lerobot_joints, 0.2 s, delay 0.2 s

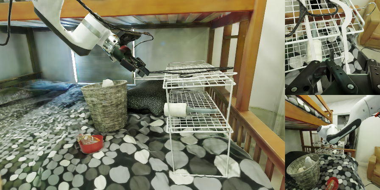R joints 17 23 11 -94 -61 102 -68, 677 110 373, 33 -75 -58, -90 -44 5, 51. Camera 222 -480 511, 57 76 -30, 80 -60 -1
{"j1.pos": 17.5, "j2.pos": 23.4, "j3.pos": 10.7, "j4.pos": -93.7, "j5.pos": -60.8, "j6.pos": 101.9, "j7.pos": -68.2, "grip.pos": 58}

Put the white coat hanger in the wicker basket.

{"j1.pos": 15.3, "j2.pos": 23.4, "j3.pos": 9.3, "j4.pos": -96.9, "j5.pos": -62.1, "j6.pos": 106.5, "j7.pos": -66.9, "grip.pos": 58}
